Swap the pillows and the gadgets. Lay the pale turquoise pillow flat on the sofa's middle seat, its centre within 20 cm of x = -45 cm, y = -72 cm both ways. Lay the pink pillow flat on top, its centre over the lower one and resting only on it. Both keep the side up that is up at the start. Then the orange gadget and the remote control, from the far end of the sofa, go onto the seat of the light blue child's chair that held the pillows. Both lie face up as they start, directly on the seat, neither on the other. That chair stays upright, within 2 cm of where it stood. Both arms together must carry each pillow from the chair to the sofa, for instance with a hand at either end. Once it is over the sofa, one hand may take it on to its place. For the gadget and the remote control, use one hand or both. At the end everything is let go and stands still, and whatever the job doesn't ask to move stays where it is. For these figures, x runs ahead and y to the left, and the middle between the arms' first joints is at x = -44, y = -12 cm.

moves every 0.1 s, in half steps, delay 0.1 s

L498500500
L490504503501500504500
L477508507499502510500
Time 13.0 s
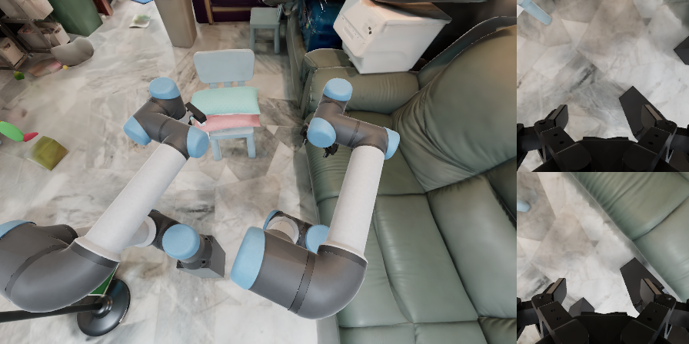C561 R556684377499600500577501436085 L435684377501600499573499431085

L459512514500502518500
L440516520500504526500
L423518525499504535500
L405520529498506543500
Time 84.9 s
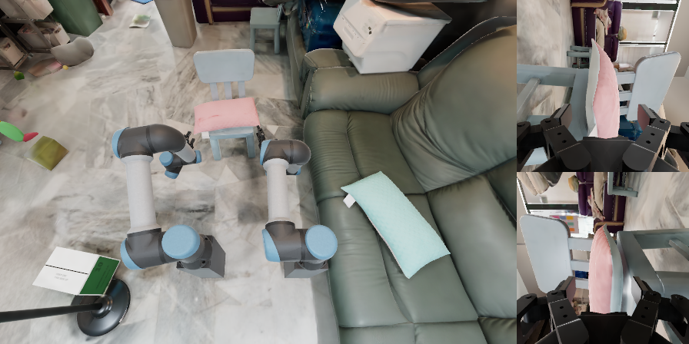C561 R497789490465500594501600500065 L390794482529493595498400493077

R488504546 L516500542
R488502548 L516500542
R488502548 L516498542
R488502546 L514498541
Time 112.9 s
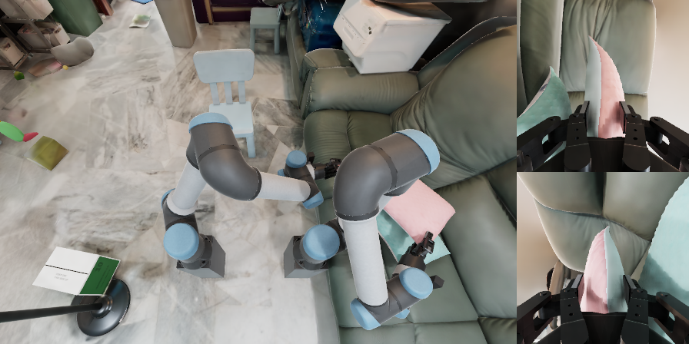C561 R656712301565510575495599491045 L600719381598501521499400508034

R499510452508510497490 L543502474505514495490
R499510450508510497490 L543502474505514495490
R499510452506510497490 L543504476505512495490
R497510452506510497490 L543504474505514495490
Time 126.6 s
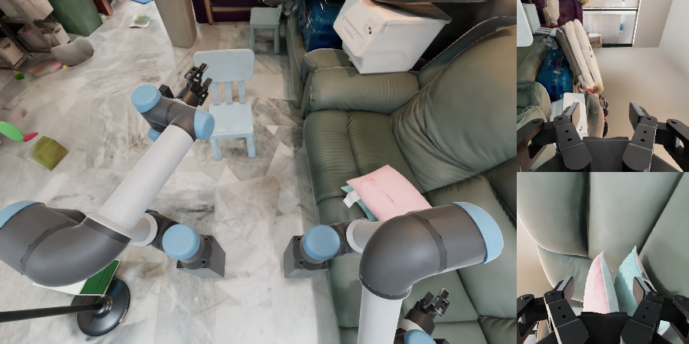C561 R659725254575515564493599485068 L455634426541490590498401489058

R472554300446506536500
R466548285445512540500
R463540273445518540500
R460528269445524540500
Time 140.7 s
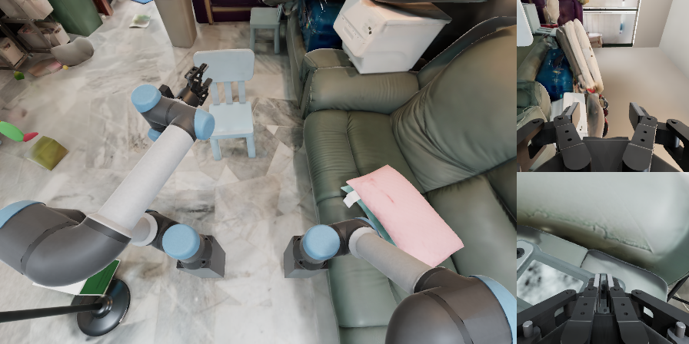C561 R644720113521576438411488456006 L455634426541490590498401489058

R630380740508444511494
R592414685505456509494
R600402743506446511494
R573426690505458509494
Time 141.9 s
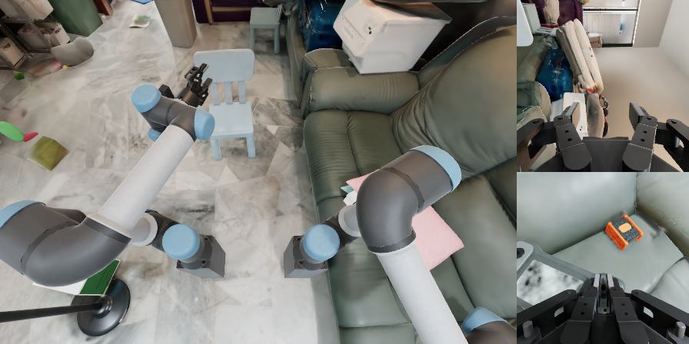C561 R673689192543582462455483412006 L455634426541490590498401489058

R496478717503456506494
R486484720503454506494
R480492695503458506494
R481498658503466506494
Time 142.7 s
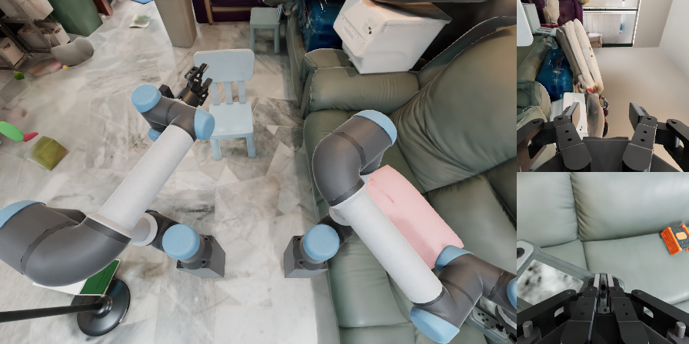C561 R671685235549584478484484403006 L455634426541490590498401489058

R499504508
R499504504
R500504502
hold
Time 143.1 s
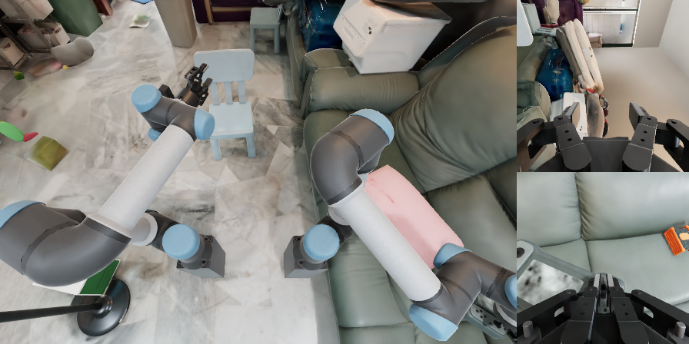C561 R671685237549585479485484402006 L455634426541490590498401489058

R503502506
R511502519500496500494
R524502541500494500494
R538504569502490500494
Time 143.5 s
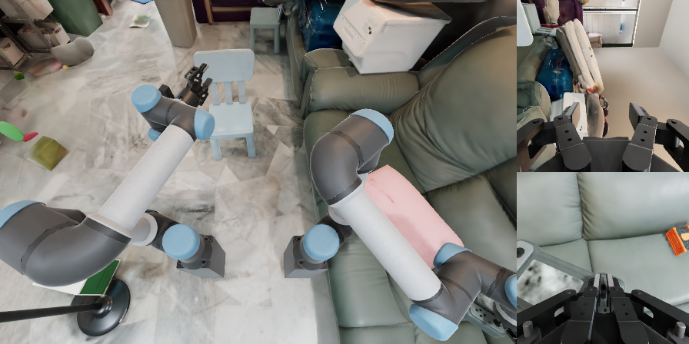C561 R671685238549585479486484402006 L455634426541490590498401489058

R552504600502484502494
R565506634504480501494
R572506668504476501494
R576504699504472501494
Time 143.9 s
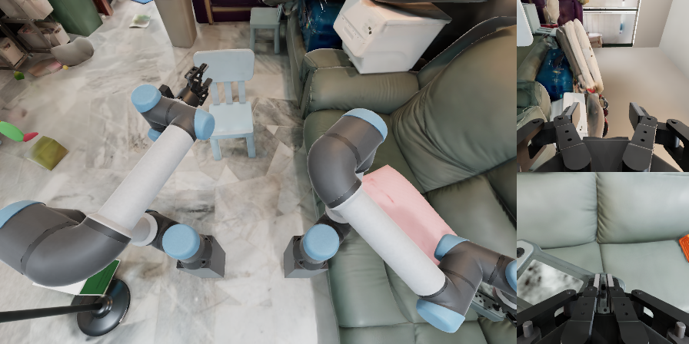C561 R677686249550585484492485401006 L455634426541490590498401489058

R572504730506468501494
R566504761506464503494
R547502708504472501494
R535502727504468501494
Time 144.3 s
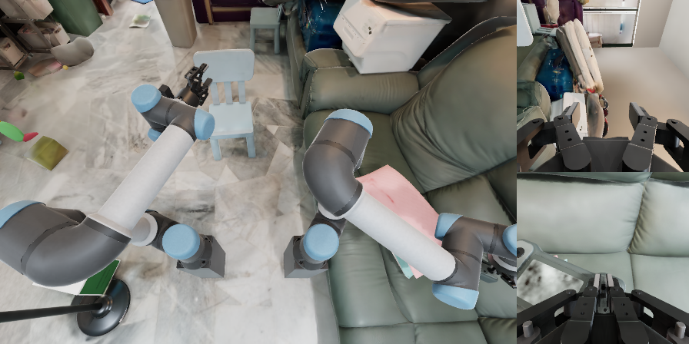C561 R685687276550586492506488401006 L455634426541490590498401489058

R520502750504466501494
R503504788505462503494
R498502734504470501494
R479502757505466503494
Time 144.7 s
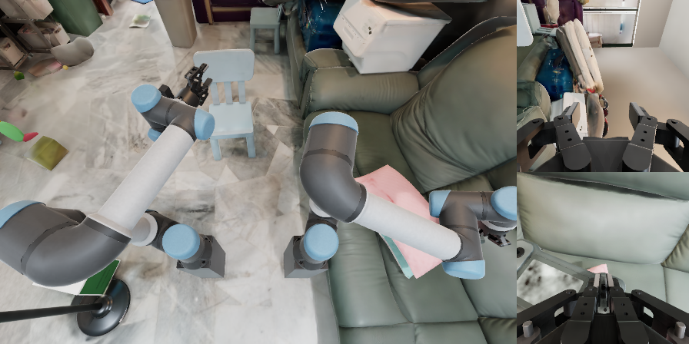C561 R688688305549587501520490402006 L455634426541490590498401489058

R455502777504464501494
R460500720502472502494
R435502747502468502494
R407502765502464502494
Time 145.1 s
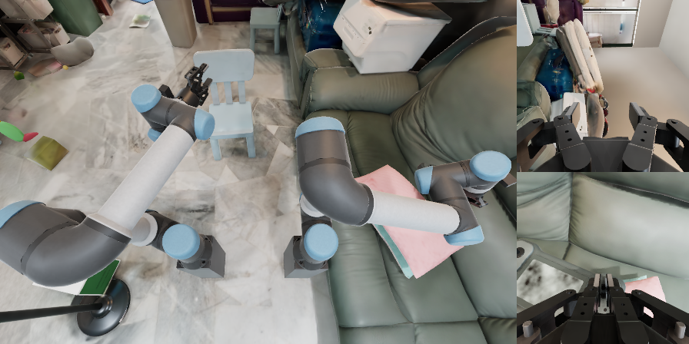C561 R684689336547588510534492406006 L455634426541490590498401489058

R420502713502472502494
R391502735502468502494
R363504747502464502494
R386502695502472500494
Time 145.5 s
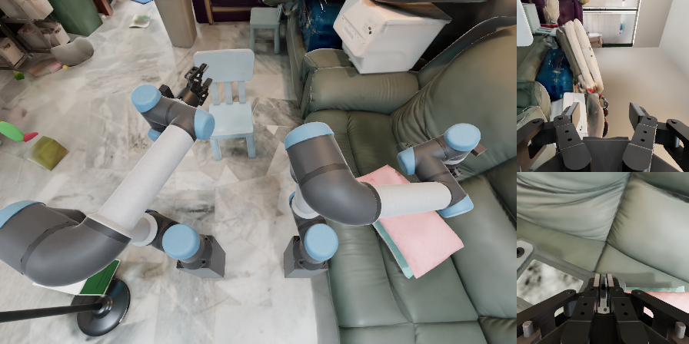C561 R673690364544588517546494412006 L455634426541490590498401489058

R355502710502468500494
R332502713504466501494
R361500667504474499494
R336502674504470501494
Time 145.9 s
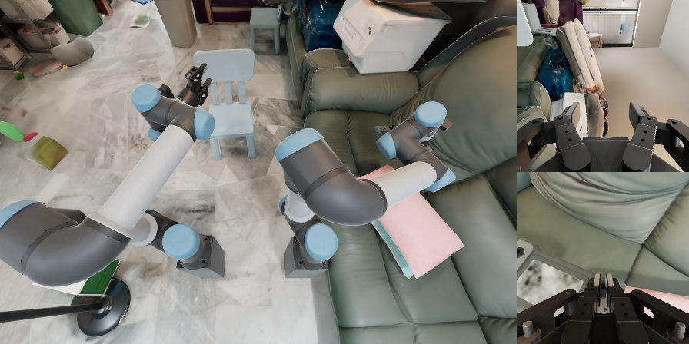C561 R656691390541588523558495419006 L455634426541490590498401489058

R316502671504470501494
R290502672502468502494
R331500634502474500494
R323500623502474500494
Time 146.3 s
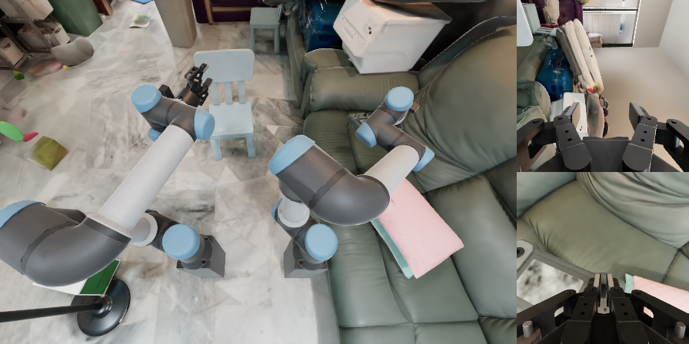C561 R634691410536589529568496427006 L455634426541490590498401489058

R323500609502476500494
R318500602504476499494
R321500591504476499494
R337500577504480499494
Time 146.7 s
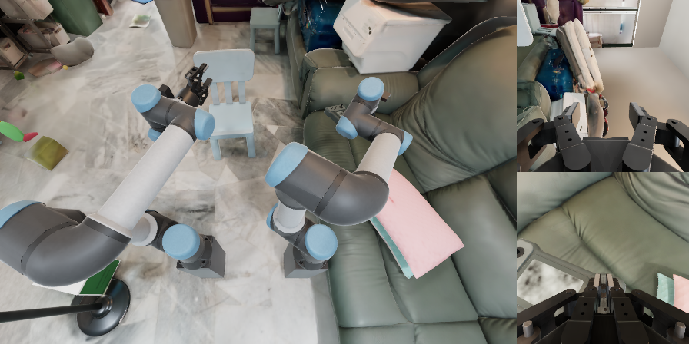C561 R612692424532589533576497435006 L455634426541490590498401489058

R365500559504482499494
R403498542502488500494
R439498529502492500494
R468496519
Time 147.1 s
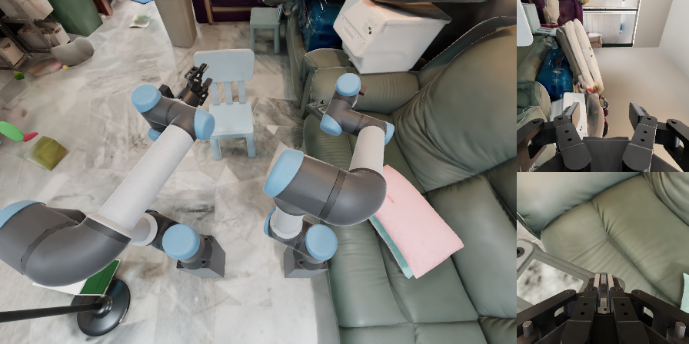C561 R595692431529588537581498441006 L455634426541490590498401489058

R486496512
R495496507
R501496506
R503496504
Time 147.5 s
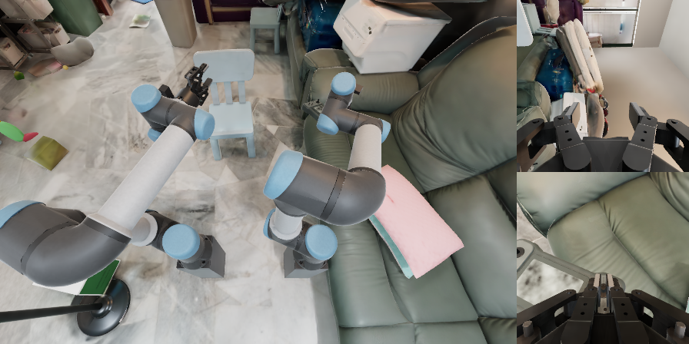C561 R592692432529588537582498443006 L455634426541490590498401489058

R503496504
R503498504
R502498502
hold
R501500506
R497500523500502500494
R493502549498504500494
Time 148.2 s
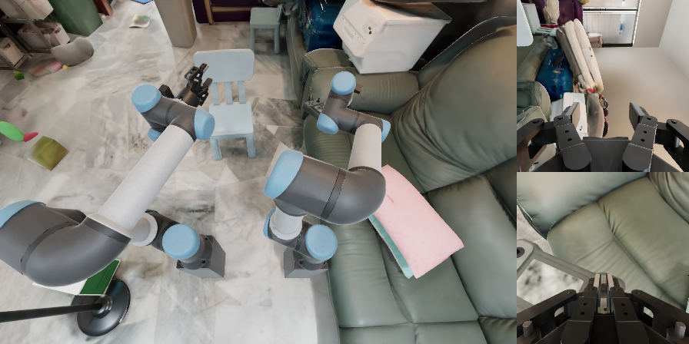C561 R592692433529588538582498442006 L455634426541490590498401489058

R485506583498506500494
R474512619498508500494
R459522653498510500494
R439534684498512498494
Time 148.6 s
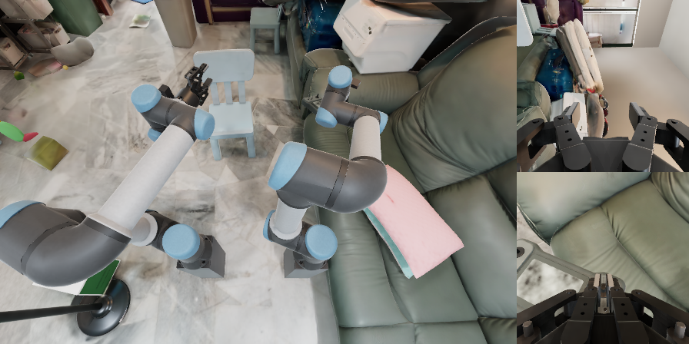C561 R591692442530588537580498440006 L455634426541490590498401489058

R416552709498514498494
R388572729497516496494
R406564679498512498494
R380582686499512496494
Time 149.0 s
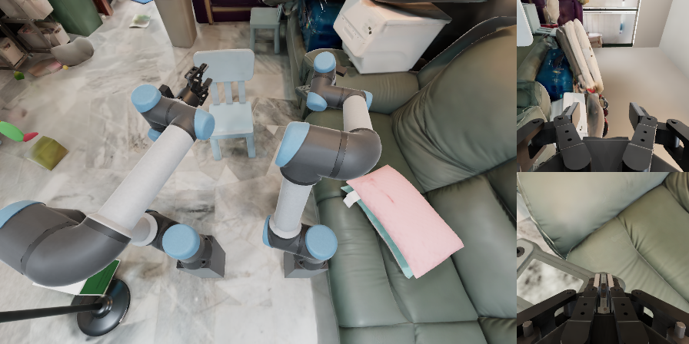C561 R582697466533588534577497436006 L455634426541490590498401489058

R355604690499512496494
R377588650499510496494
R346614659501512494494
R314638659503512494494
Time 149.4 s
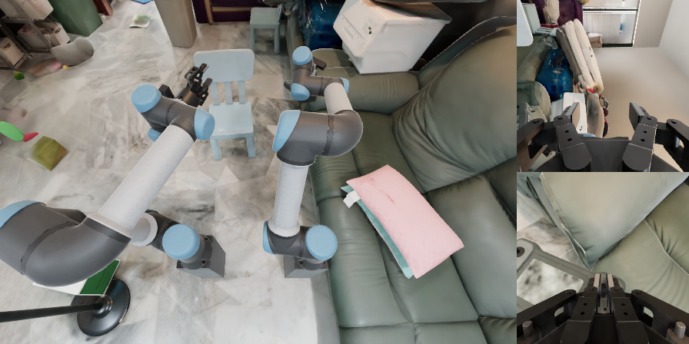C561 R567707488536587533573496432006 L455634426541490590498401489058

R346616624503510494494
R313640625505510493494
R288662616507510491494
R326634587507508493494
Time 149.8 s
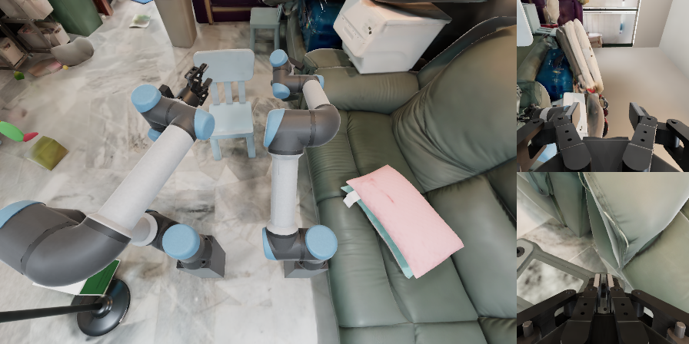C561 R547722505540586533570495429006 L455634426541490590498401489058

R301656578509508493494
R284670562511508492494
R326638542509506493494
R310654530509508493494
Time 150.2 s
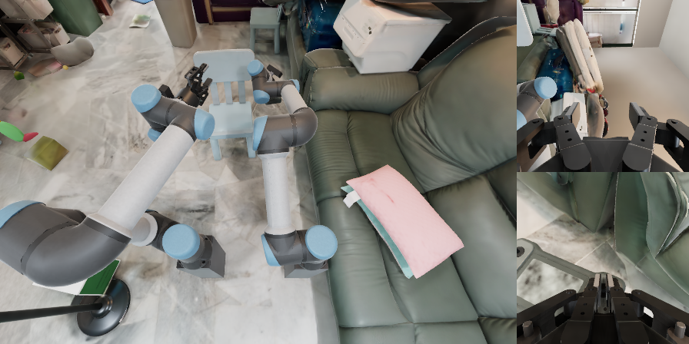C561 R524740516543583535567496426006 L455634426541490590498401489058

R306660515511506492494
R298668502511506492494
R342634496509504495494
R352628484509504495494
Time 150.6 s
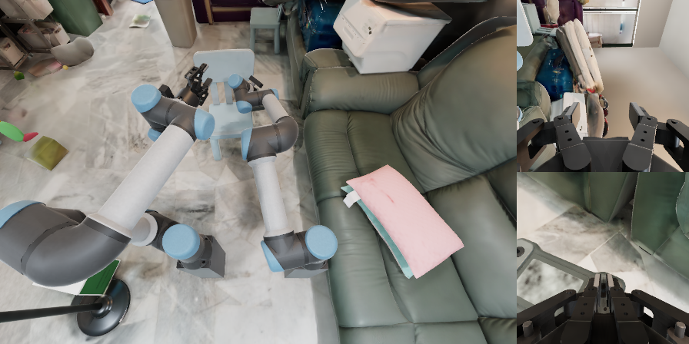C561 R501758519547580537565497424006 L455634426541490590498401489058

R372614477509504495494
R388602475507504495494
R412580478505502495494
R441556484
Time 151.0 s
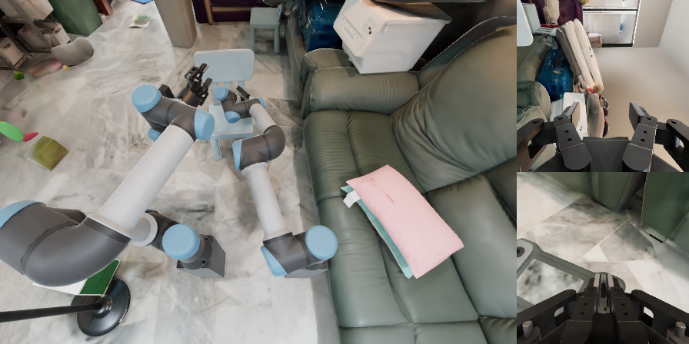C561 R484772517549578540563499423006 L455634426541490590498401489058

R466534489
R483518494
R493510495
R497506496
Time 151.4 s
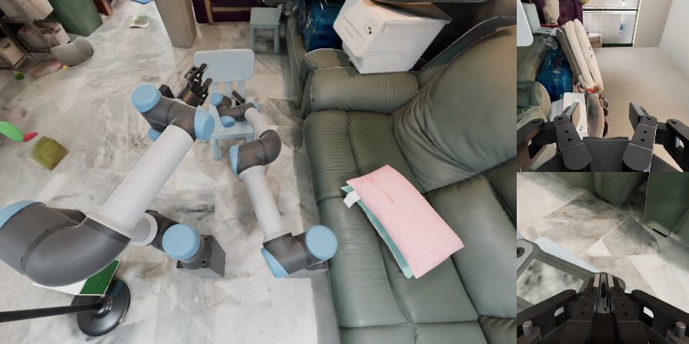C561 R479777516550577541563500423006 L455634426541490590498401489058

R500504498
hold
hold
hold
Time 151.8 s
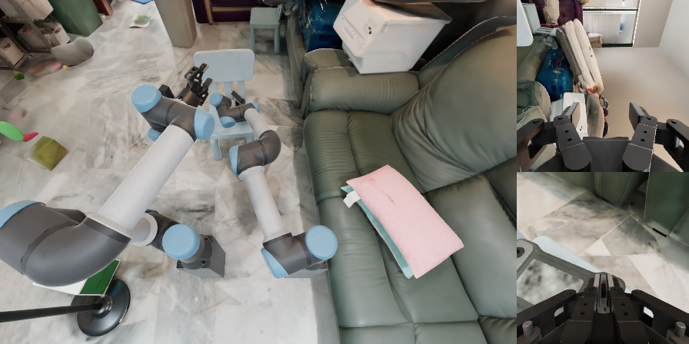C561 R479778515550577540563500423006 L455634426541490590498401489058

R502508500
R500514500
R500520500
R500522500
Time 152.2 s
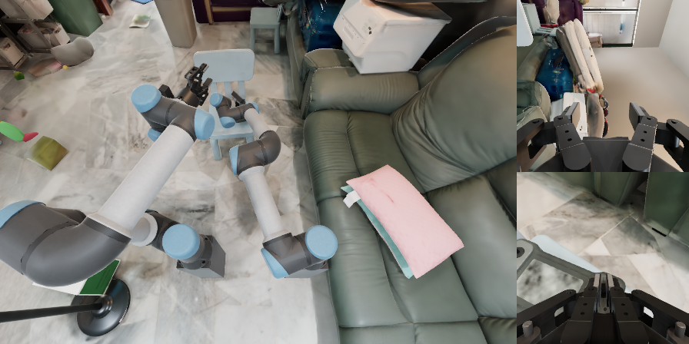C561 R479779515550577540563499423006 L455634426541490590498401489058

R500522502
R500522502
R500520502
R500518502
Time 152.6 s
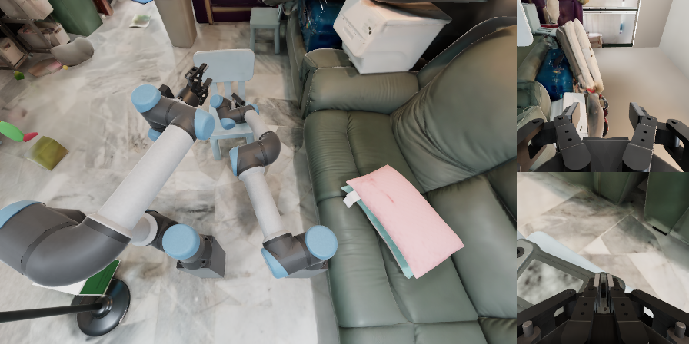C561 R479781515550577540563499423006 L455634426541490590498401489058

R500516502
R500514502
R500512502
R500510502
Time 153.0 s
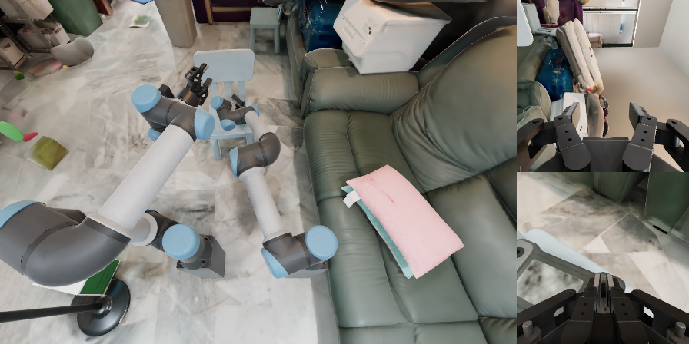C561 R479784515550577540563499423006 L455634426541490590498401489058

R500510502
R500508502
R500508502
R500506502
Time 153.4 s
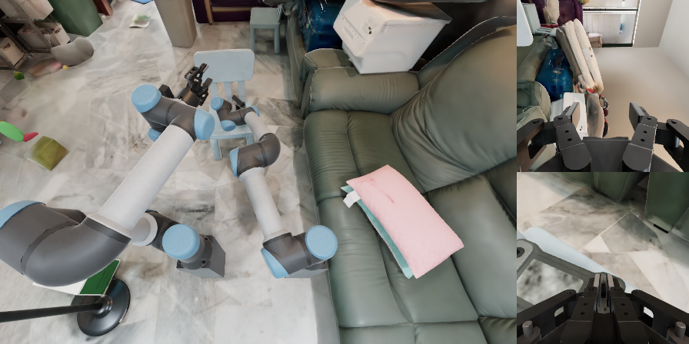C561 R479785515550577540563499423006 L455634426541490590498401489058

R500504502
R500504502
R500506502
R500506502
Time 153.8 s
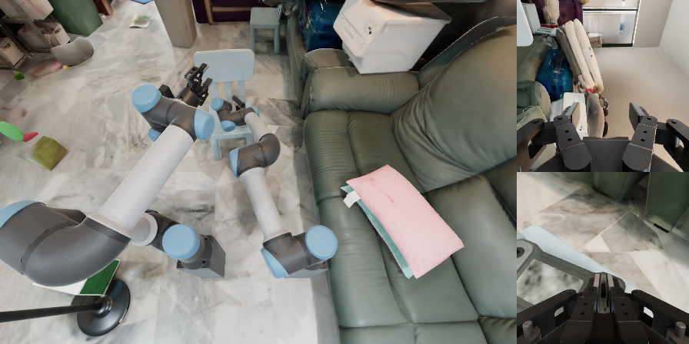C561 R479786515550577540563499423006 L455634426541490590498401489058

R500506502
R500506502
R500506502
R500508502
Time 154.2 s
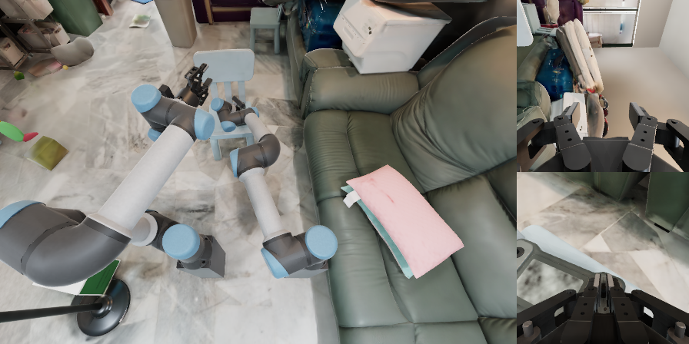C561 R479787515550577540563499423006 L455634426541490590498401489058

R500506500
R500506500
hold
hold
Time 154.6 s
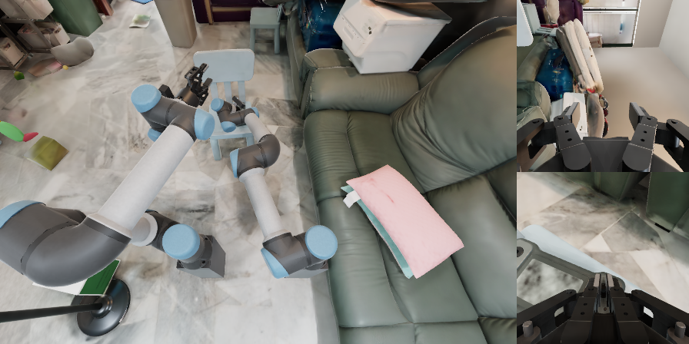C561 R479787515550577540563499423006 L455634426541490590498401489058

R500502500500500502522
R500502500500500502522
R500502500500500502522
R502502500500500500522
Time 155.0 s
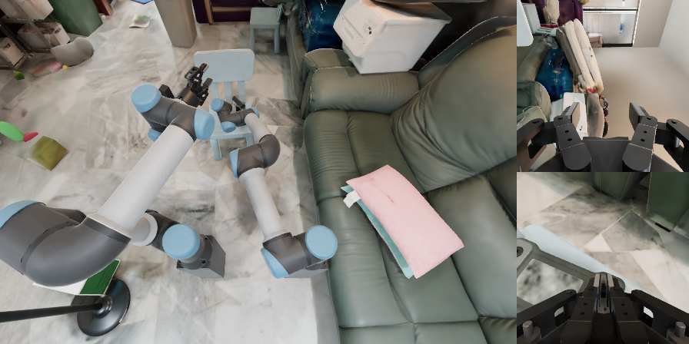C561 R478788515550577540563500423009 L455634426541490590498401489058

R502500500500500500516
hold
hold
R502496500
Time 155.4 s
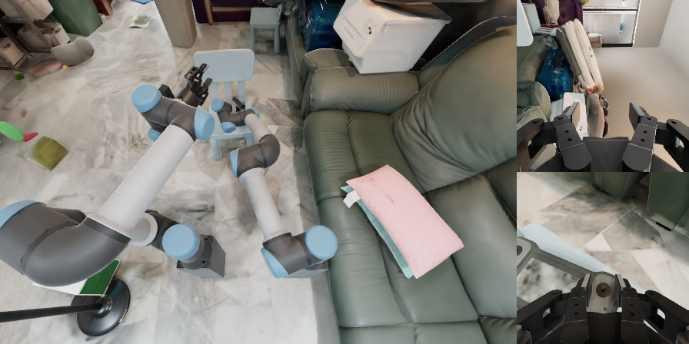C561 R479788515550577540563500423028 L455634426541490590498401489058

R500494502
R500494502
R500494502
R500496502
R496484499500500500514
R491476493500500500514
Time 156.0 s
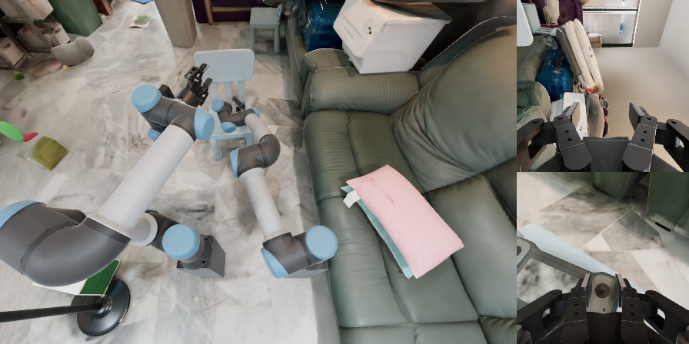C561 R479788515550577540563500423028 L455634426541490590498401489058

R486466490500500500514
R482462486500500500514
R482464484500500500505
R482462486
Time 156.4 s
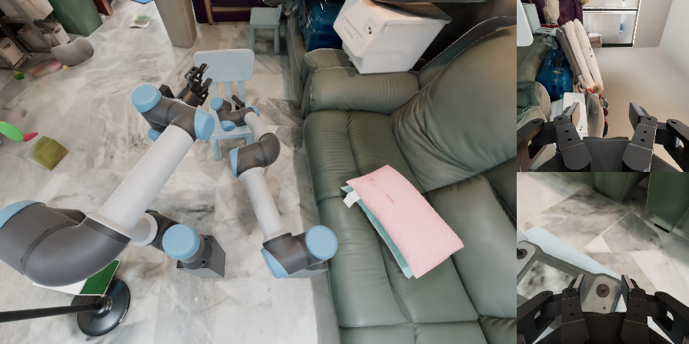C561 R478784515550577541563500423042 L455634426541490590498401489058

R484460486
R484460486
R486458488
R486458488
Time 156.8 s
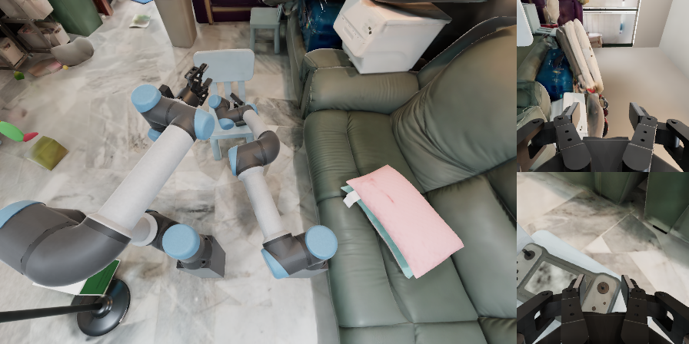C561 R476779513550577541563500423042 L455634426541490590498401489058

R486456488
R486456488
R486458488
R488470489
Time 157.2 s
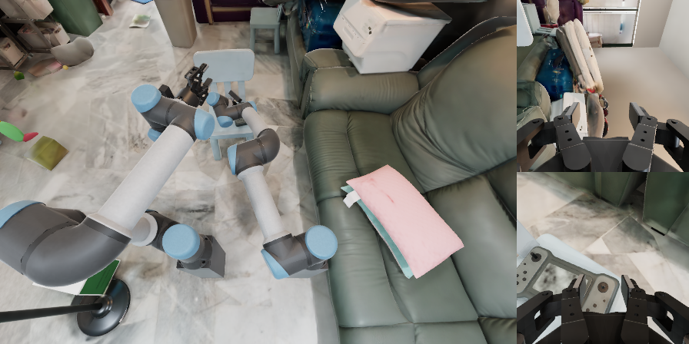C561 R475773512550577541563500423042 L455634426541490590498401489058

R491482491
R493492493
R495498495
R495502497
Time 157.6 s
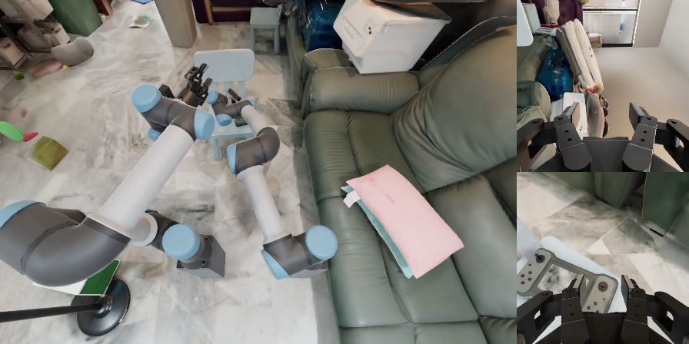C561 R474770512550577541563500423042 L455634426541490590498401489058

R498504498
R498504498
hold
hold
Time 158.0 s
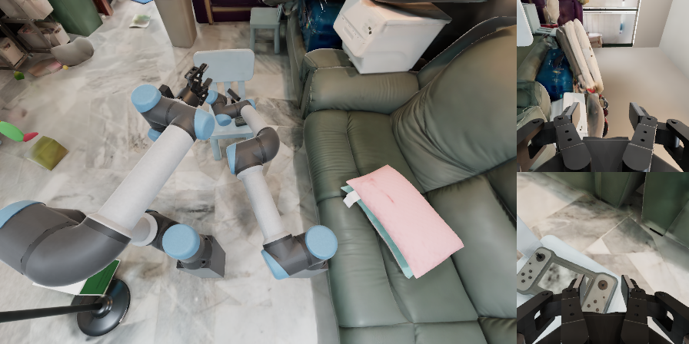C561 R474770511550577541563500423042 L455634426541490590498401489058

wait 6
R523492505496500501500
R583464515488502502500
R673422523474502504500
R777370518461504507500
R748380512465504507500
R690406504473502506500
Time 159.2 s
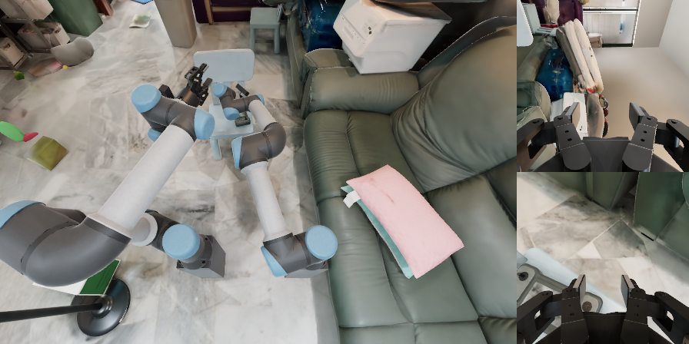C561 R490763514549580533563494422042 L455634426541490590498401489058

R745380478467502511500
R689406478475502508500
R780362439464502517500
R727386444470502514500
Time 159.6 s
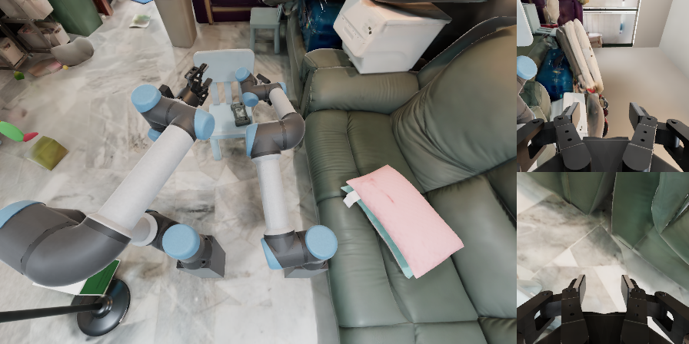C561 R517751513547586521562485423042 L455634426541490590498401489058

R673410452477502511500
R730380408470502520500
R679406423478502515500
R751368360469502526500
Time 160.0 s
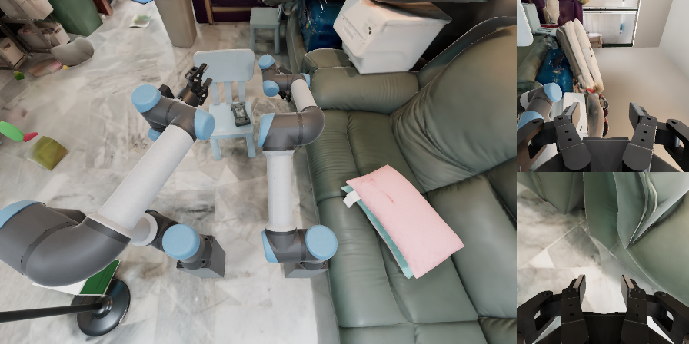C561 R543739506542590510562480425042 L455634426541490590498401489058

R698394382477502521500
R734370326472502532500
R676400359481502525500
R691388316480502531500
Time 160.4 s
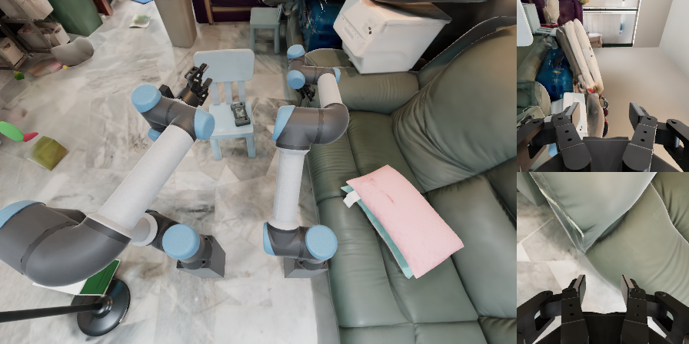C561 R570726491533595499564477426042 L455634426541490590498401489058

R638414356485502524500
R640410327486502528500
R624416327488502530500
R600428347491502525500
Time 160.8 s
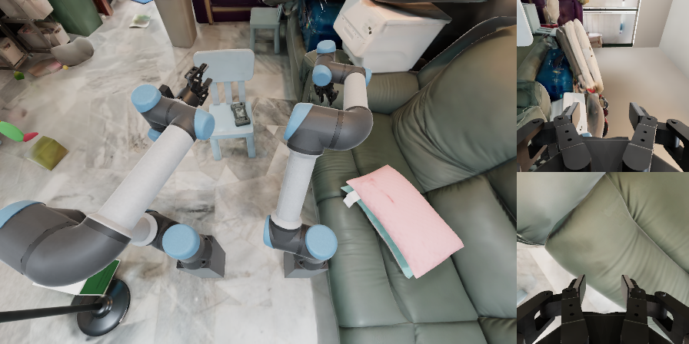C561 R589715472522597492566479428042 L455634426541490590498401489058

R569448385495502519500
R541466428498500512500
R521480459499500506500
R509486479
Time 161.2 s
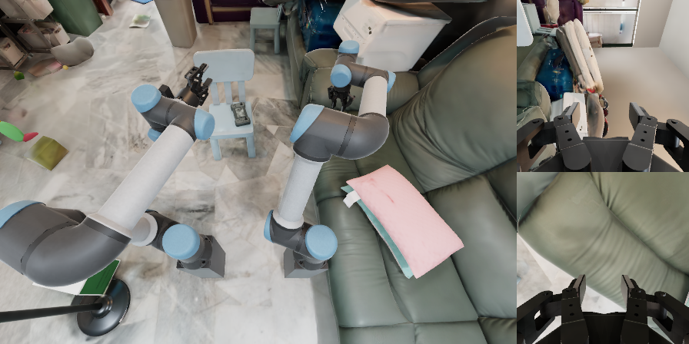C561 R599708457513599489567483428042 L455634426541490590498401489058

R503490490
R501492494
R499494496
R500496498
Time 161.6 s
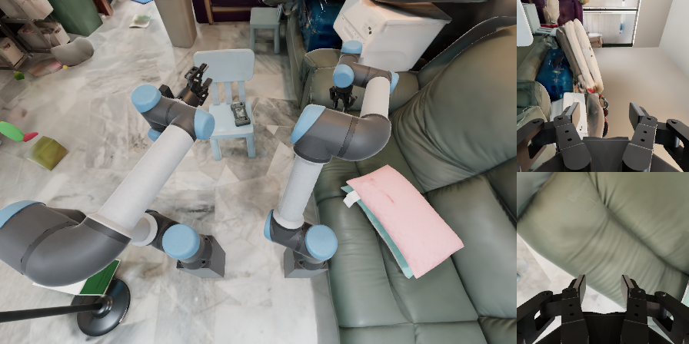C561 R600707455512599489567484428042 L455634426541490590498401489058

hold
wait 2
R508500497
R533498487498502500500
R571494470498506502500
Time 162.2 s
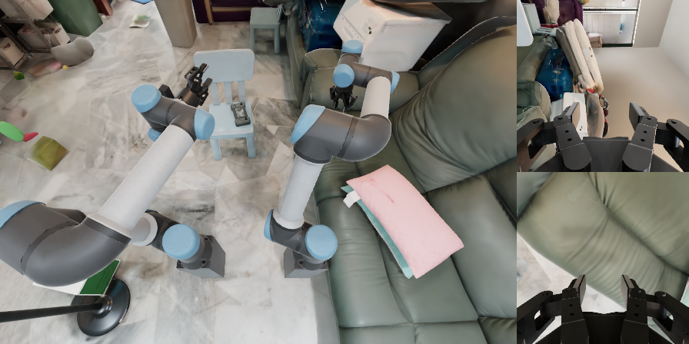C561 R600707455512599489567484428042 L455634426541490590498401489058

R618490445498508502500
R664484417497512505500
R708480384497516506500
R743476347497520506500
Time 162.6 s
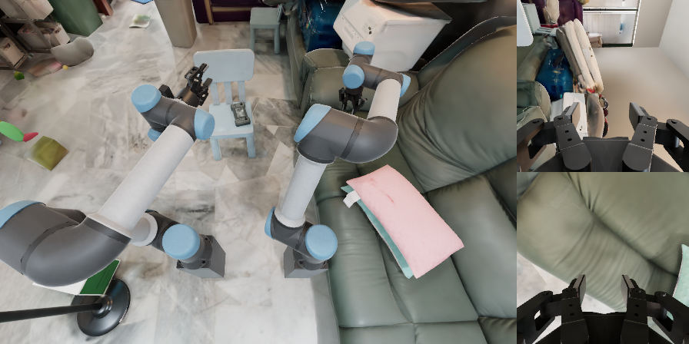C561 R613706449511599488565484426042 L455634426541490590498401489058

R696480372497516506500
R712478339497518506500
R724474306497520508500
R679480336499516506500
